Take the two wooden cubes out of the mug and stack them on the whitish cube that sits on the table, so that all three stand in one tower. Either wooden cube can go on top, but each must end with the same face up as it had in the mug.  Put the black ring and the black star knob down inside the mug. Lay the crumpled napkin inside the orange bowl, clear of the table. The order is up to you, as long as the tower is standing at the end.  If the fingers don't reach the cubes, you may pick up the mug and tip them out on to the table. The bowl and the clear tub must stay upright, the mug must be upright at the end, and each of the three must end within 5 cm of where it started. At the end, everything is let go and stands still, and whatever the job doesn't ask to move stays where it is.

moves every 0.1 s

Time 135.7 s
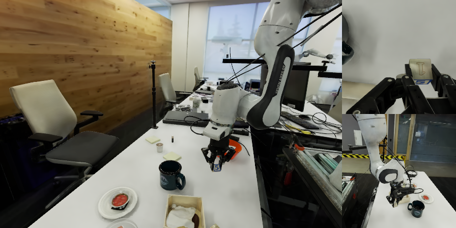C520 R548614396499600505600501507030e608454389

R499488469515494503490
R498491470514493503490
R497492468514493504490
R496493467514492504490
R495493461516491504490
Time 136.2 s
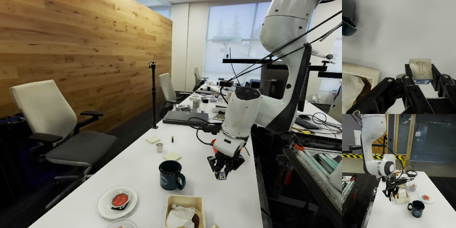C520 R549612382494598520599503515030e604450372

R495493457519490504490
R495493453522489504490e497495451
R493491448524488505490e498496449
R492491445525487506490
R490490444525486507490
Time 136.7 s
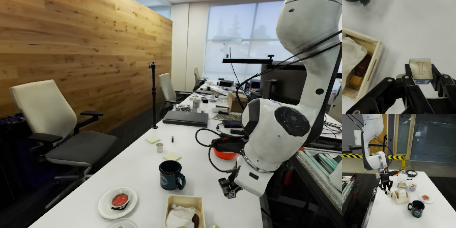C520 R551611361487590541596501527030e602450356

R489493445524486507490
R487496446522486507490
R482505450518486506490
R479515453515486506490
R476524459512487505490
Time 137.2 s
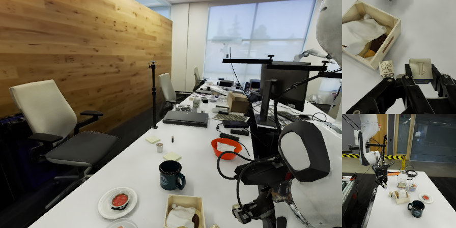C520 R550610341472577557590500543030e601452341

R474530463510487505490
R474530468508488504490
R475527472507489504490
R478520479505492503490
R481513485504494503490
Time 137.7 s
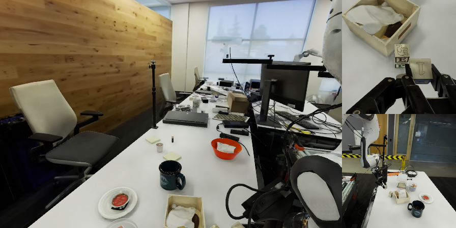C520 R547617333465573559585499553030e595460334

R483508490503496503490
R485505492502497503490
R486503492502497503490
R487503493502497503490
R490504493502497502490
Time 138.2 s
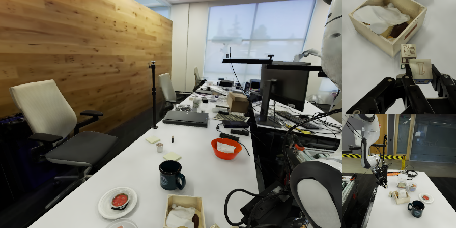C520 R544618332462571559584499555030e593462333

R494504495
R497503497
hold
hold
hold
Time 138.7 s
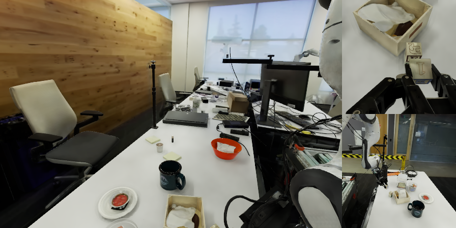C520 R543619330461570559583499556030e592464332

R501498501
R501498501
R501498501
R501498501
R501498501
R501498501
R501498501
R496498508
R492499516
R486499524
R484499528
R485500527
R488501520
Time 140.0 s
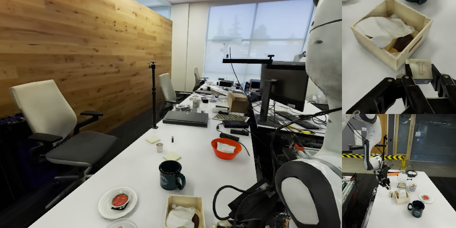C520 R538619339460568561583499556030e591464334

R491505514497501498490
R493507509497500498490
R493509506497500498490
R494511505497500498490
R495511503496500498490
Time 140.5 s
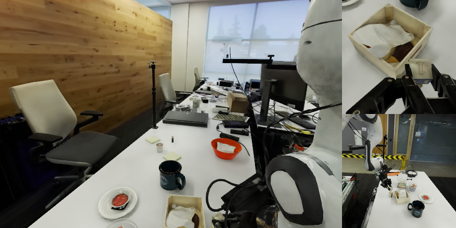C520 R536618343459568561583500556030e590464336

R496515501496500498490
R497517500496500498490
R498519500497501498490
R499518499497501498490
R499516499497501498490
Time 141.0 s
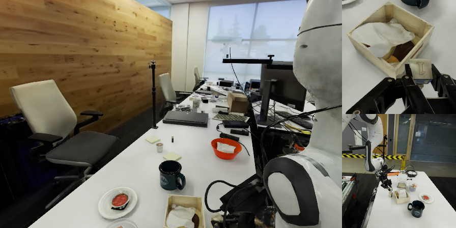C520 R536620343459568561583500556030e589465336

R498513499497501498490
R498511499497501498490
R498510499497501498490
R498509500497500498490
R499507500
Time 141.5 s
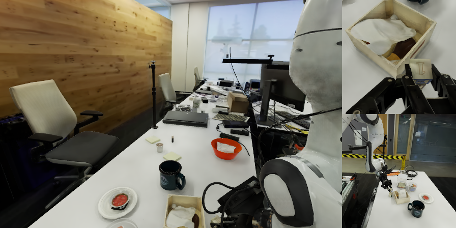C520 R535623343460570560583500555030e588466336

R500504501
R500502500
hold
hold
hold
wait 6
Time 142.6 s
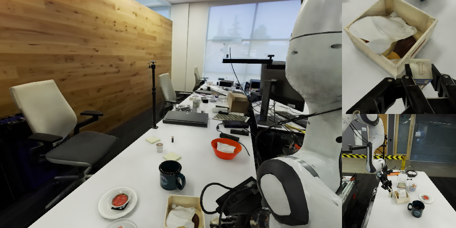C520 R535624343461571559583500555030e587467337

R500498500501500500530
R500498500501500500530
R500498500501500500530
R500498500501500500523
R500498500501500500514
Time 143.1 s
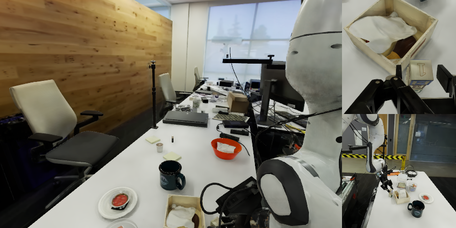C520 R535624343461571559583500556054e587467337

R500498500501500500505
hold
hold
hold
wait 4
R503493496
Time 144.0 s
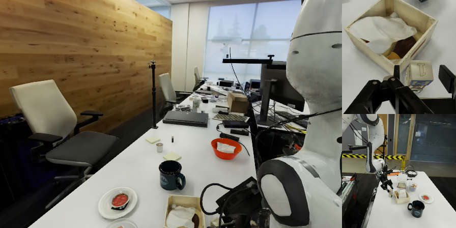C520 R535623343461570559583499556060e588467336

R506487492
R509479487
R513472484
R516463484
R517456484
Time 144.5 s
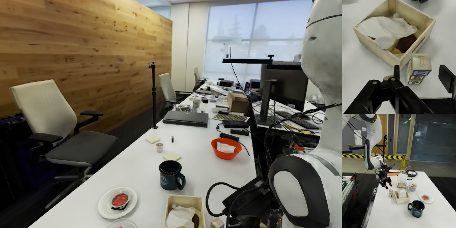C520 R537617337461571559583499555060e592462336

R517450486
R517447487
R515453492
R513461495
R510475500
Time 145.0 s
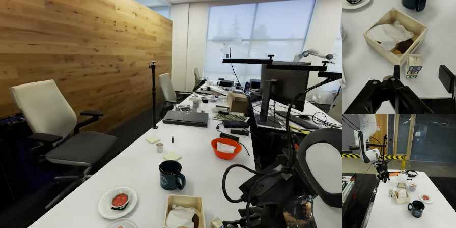C520 R541601331461571559583500555060e603452337

R508486503
R506494504
R505497504
R504498503
R503498503
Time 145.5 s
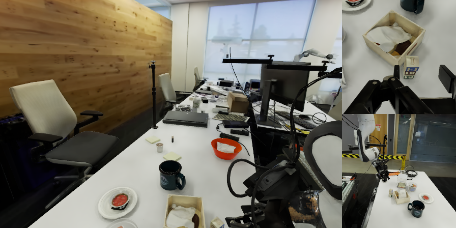C520 R542599331461570559583499556060e606450337

R502498502
R501498502
R500498501
hold
hold
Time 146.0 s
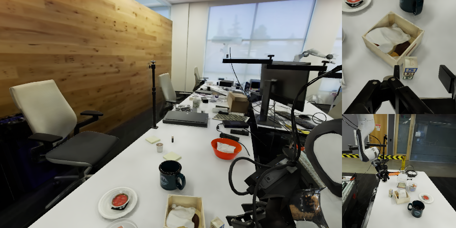C520 R543599332461570559583499556060e606449338

hold
hold
hold
hold
hold
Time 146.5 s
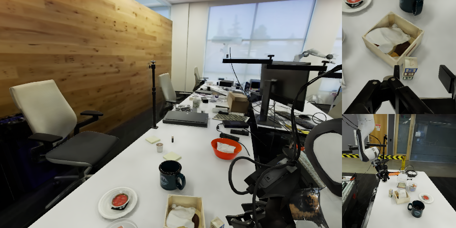C520 R543599332461570559583500556060e606449338

hold
hold
hold
hold
hold
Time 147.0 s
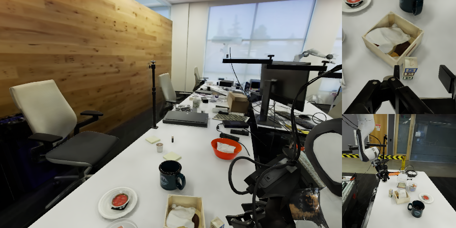C520 R543599332461570559583500556060e606449338

hold
hold
hold
hold
hold
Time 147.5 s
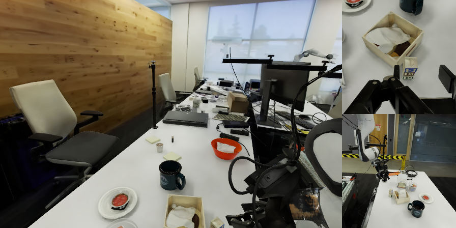C520 R543599332461570559583500556060e606449338

done
